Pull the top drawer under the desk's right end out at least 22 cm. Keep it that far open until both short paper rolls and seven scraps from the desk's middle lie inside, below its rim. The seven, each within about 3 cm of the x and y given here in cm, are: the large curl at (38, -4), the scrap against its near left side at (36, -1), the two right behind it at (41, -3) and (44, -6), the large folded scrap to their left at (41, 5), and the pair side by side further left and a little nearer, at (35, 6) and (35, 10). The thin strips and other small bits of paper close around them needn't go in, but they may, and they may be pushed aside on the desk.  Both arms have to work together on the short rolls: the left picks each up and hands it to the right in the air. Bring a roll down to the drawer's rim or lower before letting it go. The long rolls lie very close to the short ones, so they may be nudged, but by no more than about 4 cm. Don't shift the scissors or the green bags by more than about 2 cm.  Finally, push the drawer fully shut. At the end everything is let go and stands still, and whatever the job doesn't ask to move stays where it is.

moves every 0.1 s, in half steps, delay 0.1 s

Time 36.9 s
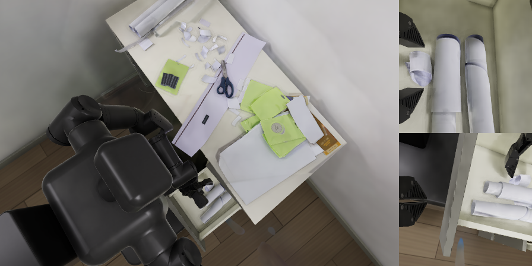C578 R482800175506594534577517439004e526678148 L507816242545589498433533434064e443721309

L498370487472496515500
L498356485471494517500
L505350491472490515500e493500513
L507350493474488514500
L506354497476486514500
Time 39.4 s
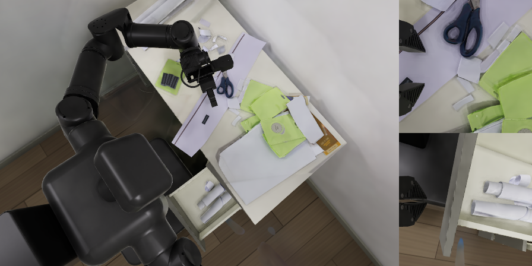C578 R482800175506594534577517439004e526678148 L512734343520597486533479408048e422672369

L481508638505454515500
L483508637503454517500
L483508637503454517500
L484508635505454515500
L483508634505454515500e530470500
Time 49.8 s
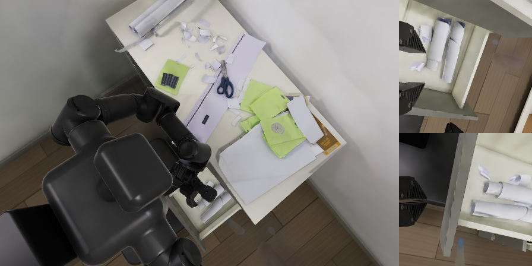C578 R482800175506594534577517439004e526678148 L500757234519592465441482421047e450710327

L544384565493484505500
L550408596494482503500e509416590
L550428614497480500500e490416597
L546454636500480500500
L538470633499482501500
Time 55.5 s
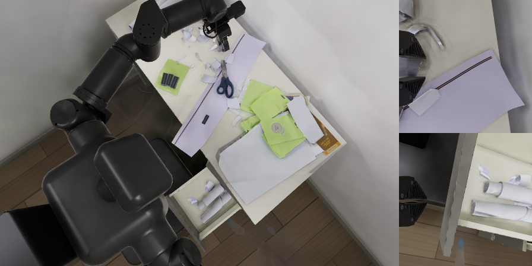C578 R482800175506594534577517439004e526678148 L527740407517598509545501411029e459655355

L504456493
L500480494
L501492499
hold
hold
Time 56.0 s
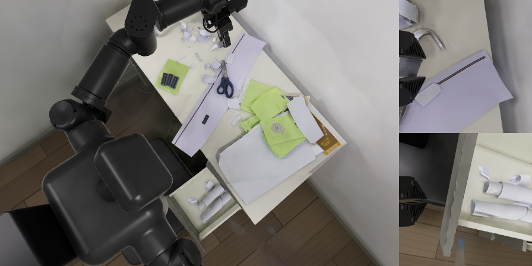C578 R482800175506594534577517439004e526678148 L528734406518598509545500410029e456650358

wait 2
L498500482499504501490
L496500466497506500490
L497496427496514496490
L493496393493520493490
L492498362488528492490
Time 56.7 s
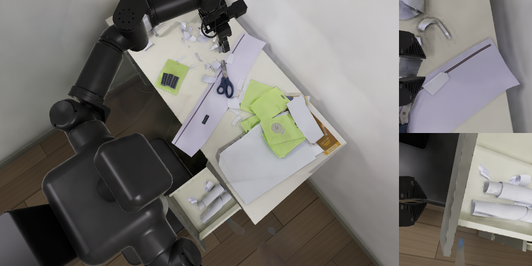C578 R482800175506594534577517439004e526678148 L526733393520598505538497407029e447651363

L491498350490530493490e435506527
L490498346490530493490e450498519
L484500352491530495490
L484498352491530495490
L484500349491530495490
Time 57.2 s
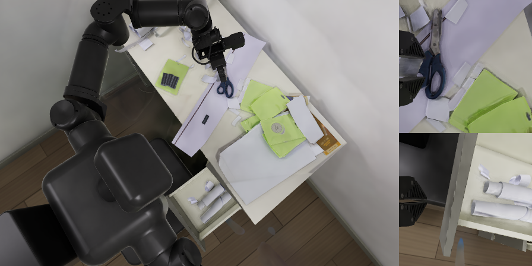C578 R482800175506594534577517439004e526678148 L524732355525596490512487402029e433654369

L487498349490528493490
L487498349490528493490
L484500349490528493490
L483500348488530495490
L479502349491528495490e531502490
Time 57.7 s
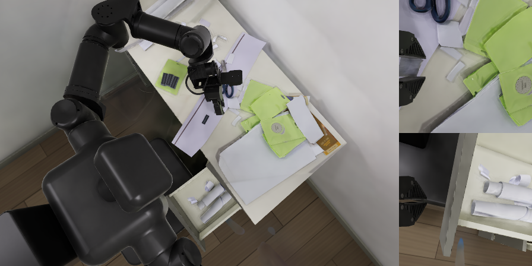C578 R482800175506594534577517439004e526678148 L521732318527593476487479403029e435657368

L479502349493526496490e539502487
L472506351496526496490
L472508351496526496490
L465514350496526499490
L463516351497524497490
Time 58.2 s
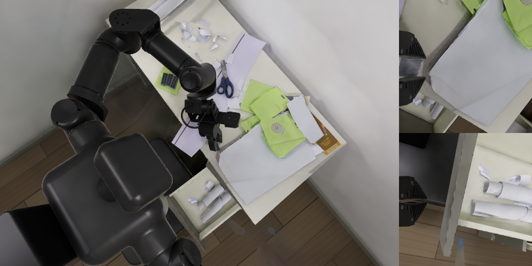C578 R482800175506594534577517439004e526678148 L516733280524591466464476410028e447660363

L459522356499522499490
L456524356500520500490e577518443
L457544364503520497490e578528433
L457566376507522495490
L457602408511522494490
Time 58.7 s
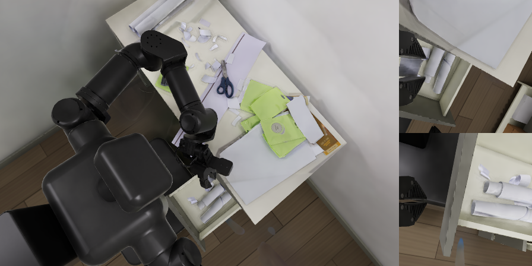C578 R482800175506594534577517439004e526678148 L507742245522591464447480417028e464668349

L465626438514518491490
L466644466517514491490
L468648479517514491490
L470652488517512491490e485592448
L471650487517512491490e474600443
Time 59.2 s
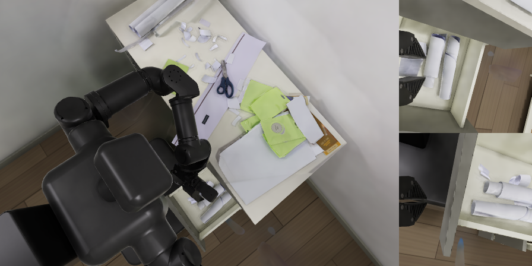C578 R482800175506594534577517439004e526678148 L503776236530592474434500425028e469686333

L471638487515508495490
L478624488514506497490
L490616493514504494490
L488614495513502495490e433594443
L487608491510500498490
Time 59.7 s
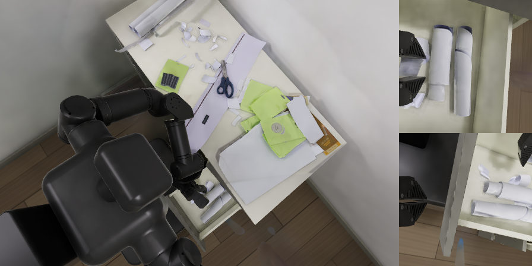C578 R482800175506594534577517439004e526678148 L501808235536592485430516431028e461706318

L488606492510498498490
L488578492508498500490
L481554488503496503490
L490524490500496503518
L490508496500498503518
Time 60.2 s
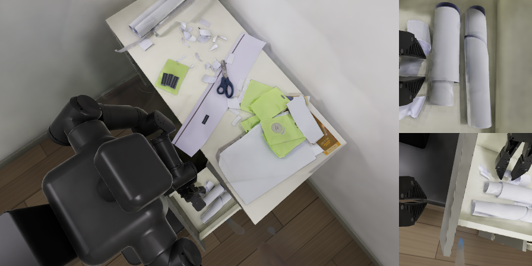C578 R482800175506594534577517439004e526678148 L500825234538592491430522432030e445721306

L498498496499500501515
L497500497499500501506
hold
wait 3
L499484499497500500500
L499470499496500502500
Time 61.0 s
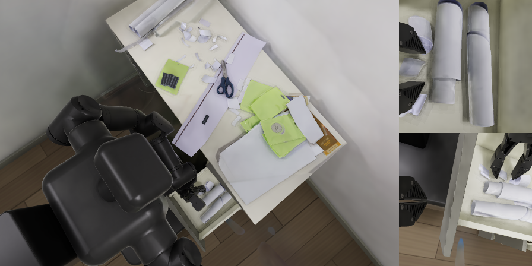C578 R482800175506594534577517439004e526678148 L499824233537592490430521432045e444721307

L503432503492498503500
L507400504487496505500
L513370504485496505500
L513356504483496506500e489496536
L519352506482494508500e491498522
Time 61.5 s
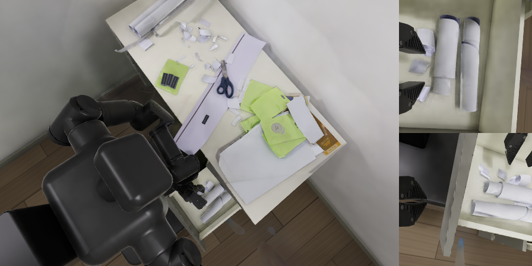C578 R482800175506594534577517439004e526678148 L498799235531593482430509429045e443720315

L520352505481490509500
L526354510482486508500
L527356509482484511500e525490496
L527360512481484512500e555462535
L531358529485484513500e574432574
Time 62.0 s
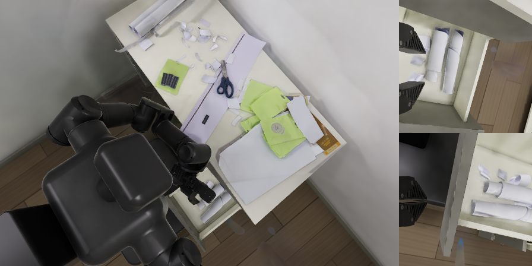C578 R482800175506594534577517439004e526678148 L500763235522592468438488422045e445717319

L539360558488482510500e563414599
L543380580490482507500
L542418607496480504500
L544444626499480501500e486414610
L542466637500480500500e469416607
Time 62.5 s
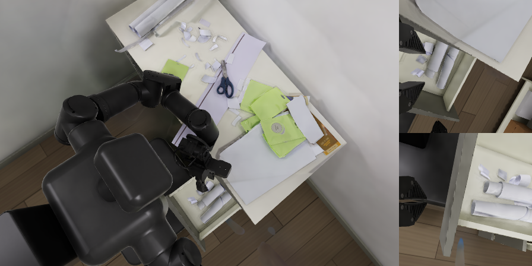C578 R482800175506594534577517439004e526678148 L508737255519590461454473415045e451700340

L542474646503480500500
L530484642501482501500
L528486643503482500500
L520490641504484501500e455440554
L514492638506486503500e458434551
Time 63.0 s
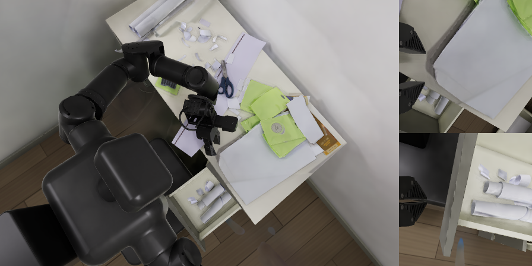C578 R482800175506594534577517439004e526678148 L515733291524591465468474409045e441686357

L507496643509488503500
L502500636507490501500
L498500635507490501500e461458527
L492502632506490503500e463454525
L488500636511492502500
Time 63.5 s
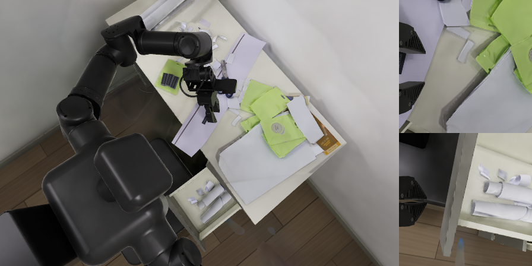C578 R482800175506594534577517439004e526678148 L515734326524593474476480405045e431675366

L488502631510492504500
L488502628509492503521
L485504631509494503521
L481506627509494503536e467442515
L481506627510494504526e475438512
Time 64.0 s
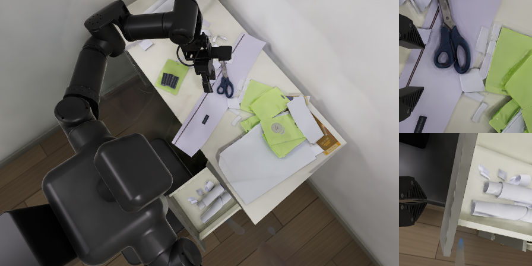C578 R482800175506594534577517439004e526678148 L512735359524595482482486403068e424666370

L478508638512492505517
L483508634510492504506
L483510634510492504500
L481510632510492504500
L481508632510492504500
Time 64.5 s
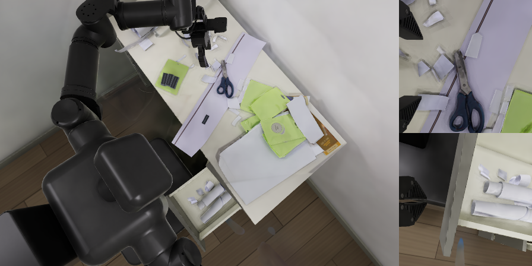C578 R482800175506594534577517439004e526678148 L507737394522597492488495401085e423658371

L483508634509492505500
L482508625507492504500
L483508615509492503500
L485506584506494503500
L489504553
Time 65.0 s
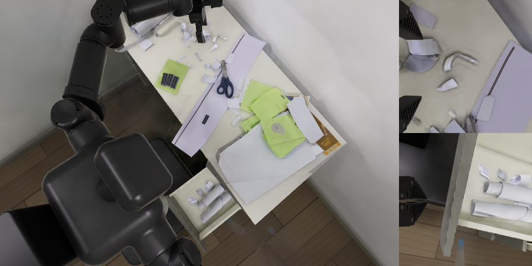C578 R482800175506594534577517439004e526678148 L504738422520598500493501400085e431657369

L492506526
L495504509
L497504500
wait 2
L500512500
L503522500
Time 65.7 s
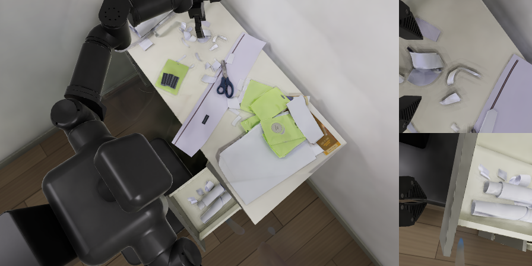C578 R482800175506594534577517439004e526678148 L504739426520598500493501400085e436659368

L506538500
L510548498
L507544498
L506536500
L504526501
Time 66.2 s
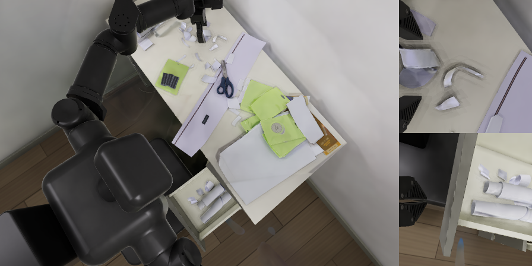C578 R482800175506594534577517439004e526678148 L505749425519598500493501400085e439663366

L504522501
L501506501501498499479
L497492500501498499479
L499488501500500500470
L500496503501500501480
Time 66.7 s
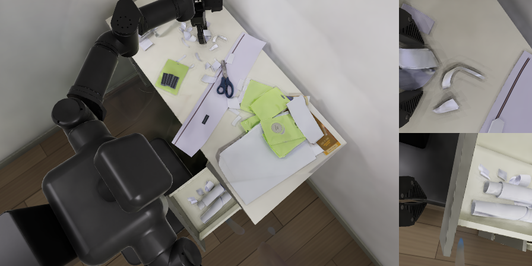C578 R482800175506594534577517439004e526678148 L505751425520598500494502400068e440664366

L501498501501500501483
L501498501500500500483
L501498501500500500483
hold
hold
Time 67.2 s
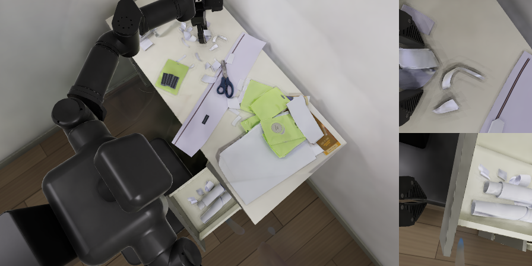C578 R482800175506594534577517439004e526678148 L506751425519598500494502400068e440664366

L500486500
L500472500
L500448497
L498430493
L500438494
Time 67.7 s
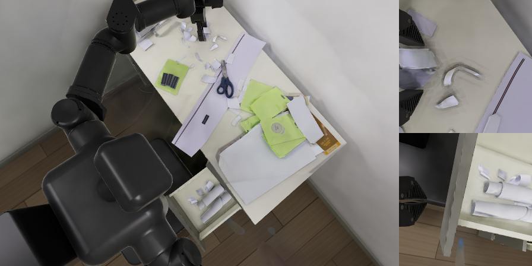C578 R482800175506594534577517439004e526678148 L505742425519598500494502400068e438660367

L501456496
L500480497
L501492499
hold
hold
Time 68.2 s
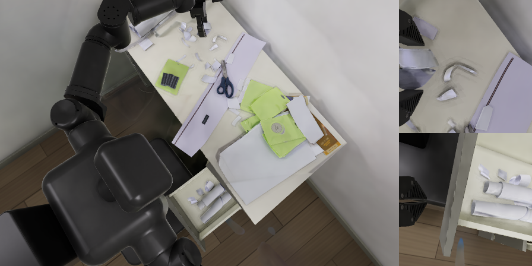C578 R482800175506594534577517439004e526678148 L505736424519598501494502400068e434656369

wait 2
L502498486
L504498469499502499490
L511494429494506497490
L514494396493506496490
L520492369491508495490
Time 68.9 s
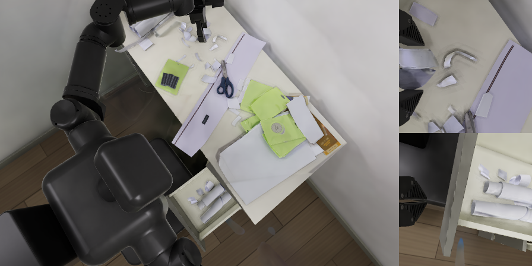C578 R482800175506594534577517439004e526678148 L506736411520598498493499400068e429656370

L520492355490510496490
L520494349490510496490
L518492351490510496490
L517494352490510496490
L518494354490510496490
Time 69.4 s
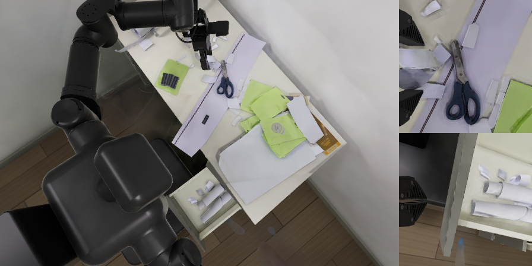C578 R482800175506594534577517439004e526678148 L510734374522597488486491401068e423659371

L517494352490510496490e514516497
L518494354490508496490e517508497
L516494362493508496490
L517496358490508496490
L514498355490508496490
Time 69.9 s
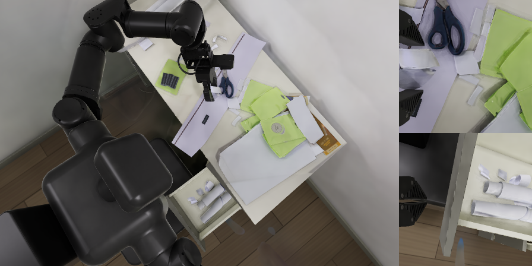C578 R482800175506594534577517439004e526678148 L514732336524594478479483404068e427663370

L513498357490508496490e532490495
L504504354491510497490e537486493
L500504358496512499490
L494506353493514499490
L492506353494514497490
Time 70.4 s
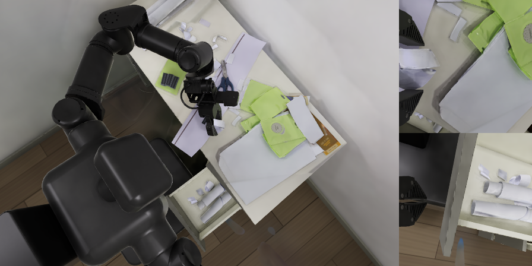C578 R482800175506594534577517439004e526678148 L517732299525592469470477407069e438664366

L480514354496516499490
L476514352496518499490
L469518354499518499490e571516459
L463520354499520499490e573514450
L458534363503522497490
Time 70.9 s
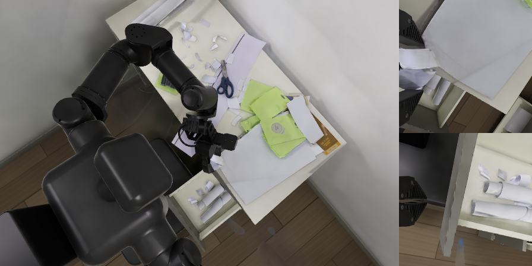C578 R482800175506594534577517439004e526678148 L511735262522590463456475413069e454671356

L461544368504522496490
L460582390508522494490
L470612418514520491490
L473638453517516491490
L479644478518514489490
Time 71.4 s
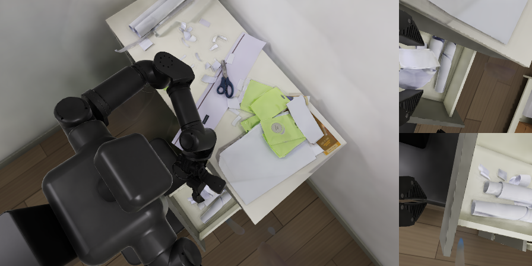C578 R482800175506594534577517439004e526678148 L506757238526591469439490421069e466682340

L478650491518512489490
L480648489518512489490
L480642495518510489490
L484632499518508489490e474572446
L486622506518506492490e465572449
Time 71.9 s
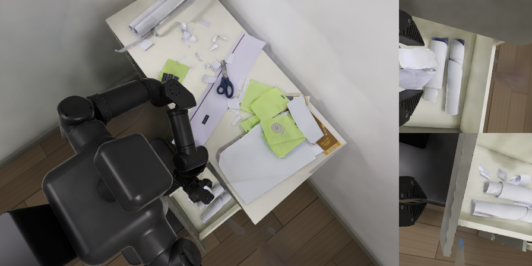C578 R482800175506594534577517439004e526678148 L505793238536592482432512428069e465698327

L485614505517504494490
L490606507517502491490
L490604510518502489490e443570444
L488580508513500495490
L484554499506498500490
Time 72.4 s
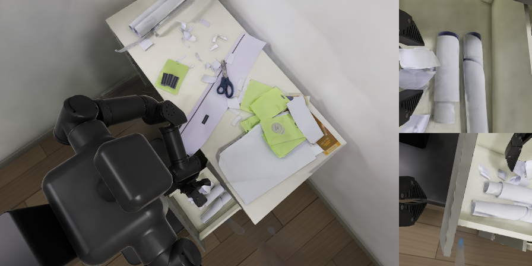C578 R482800175506594534577517439004e526678148 L503818241543590495431529433069e456712315

L499522499503500500517
L494506495500498503517
L501498496499498499515e484510496
L500500497499500499507e486510498
L493502496
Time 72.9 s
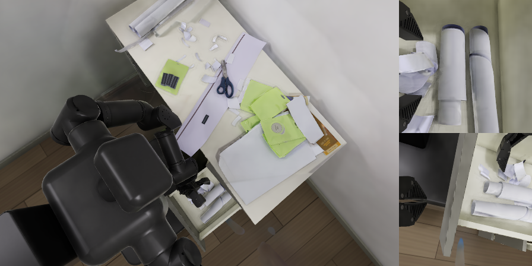C578 R482800175506594534577517439004e526678148 L503821242544590496432531434085e451716312

L498498493
hold
hold
hold
hold
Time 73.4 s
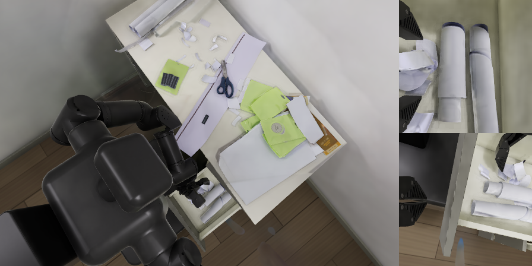C578 R482800175506594534577517439004e526678148 L503821241544590496432530433085e451716312

hold
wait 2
L499486499497500503500
L498470496496498504500
L505430491488498508500
L507398487482498511500
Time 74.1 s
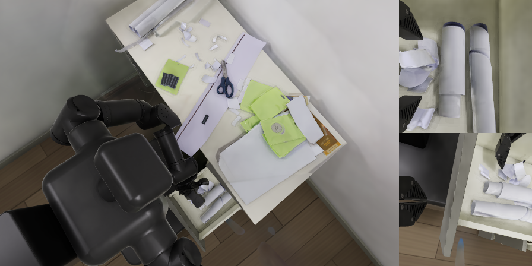C578 R482800175506594534577517439004e526678148 L501815240539592492431523432085e451715315

L517368488478494509500e492488547
L516354485476494511500e489492539
L514350488476490514500
L518348495478488512500
L524350506479486511500
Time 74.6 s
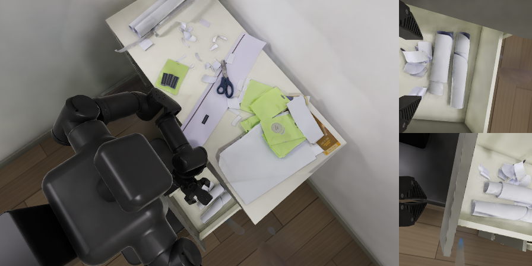C578 R482800175506594534577517439004e526678148 L501780237527593476434500425085e451711326

L524354509482486511500
L525358520482484511500e542440549
L527358527482484511500e544420568
L535382571490482507500
L539402596492480506500
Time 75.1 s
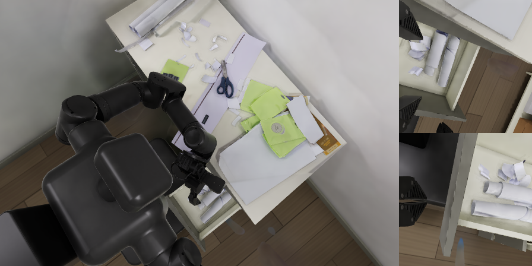C578 R482800175506594534577517439004e526678148 L504744242519591463446478419085e455699337

L544436626494478503500
L545460637499478501500e458436584
L538476641500478503500e452438575
L538478644503478500500
L531484643503476503500
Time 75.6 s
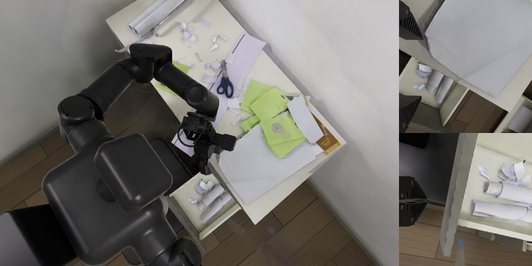C578 R482800175506594534577517439004e526678148 L513734276523591465463474411085e446685356

L525486643504474504500
L520490641504474504500e452446543
L517492638504474504500e453444539
L511498641507472507500
L505500638509470508500
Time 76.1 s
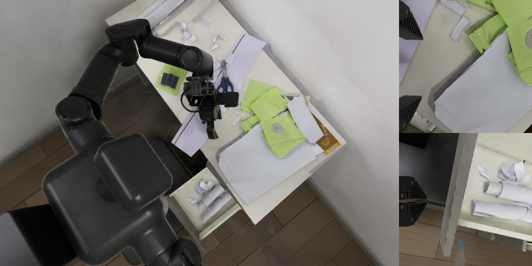C578 R482800175506594534577517439003e526678148 L517732312526593474486477404085e433674366

L501502637509470508481
L498504637509470508481e470456518
L495504637509468508467e474454517
L497502642509468508476
L497504639509468508466
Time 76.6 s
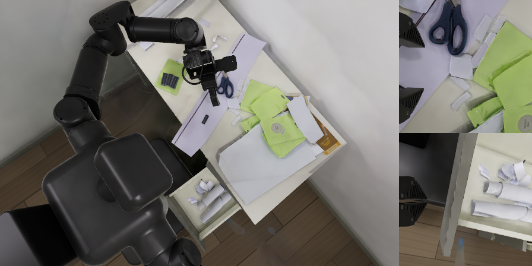C578 R482800175506594534577517439003e526678148 L517734346524596487514483402053e427666369

L495504640509468508476
L494504639509468508485
L495504637509468508495e520462499
L497504636509468508500e532458497
L494500642510468510500
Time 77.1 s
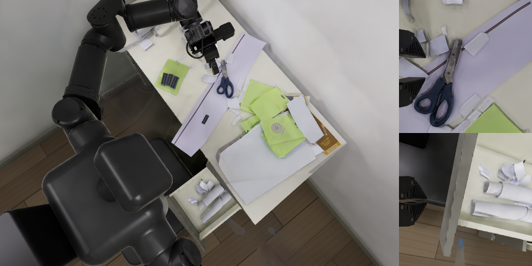C578 R482800175506594534577517439003e526678148 L515736381518598500541493409031e431660369

L495500629507470510500
L497500618507472507500
L498498585504480504500
L496498554503486503500
L500496524501494501500e518482492
